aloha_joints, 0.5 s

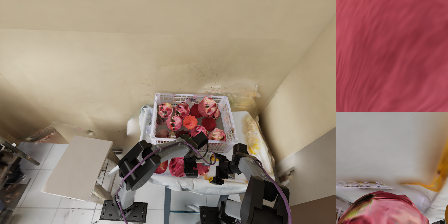R joints -15 78 34 -43 -33 83, 209 -192 40, 18 52 -84, -98 16 -11, 92. L joints -51 110 76 -45 12 38, 221 -94 53, -3 -27 -96, -100 0 4, 93. Camera -93 40 885, 62 2 -78, 5 -100 2
[-0.888, 1.913, 1.322, -0.785, 0.201, 0.660, 1.00, -0.267, 1.364, 0.585, -0.749, -0.583, 1.440, 0.99]

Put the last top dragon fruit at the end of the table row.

[-0.885, 1.883, 1.648, -1.143, 0.208, 0.650, 1.00, -0.392, 1.268, 0.866, -1.226, -0.559, 1.291, 1.00]
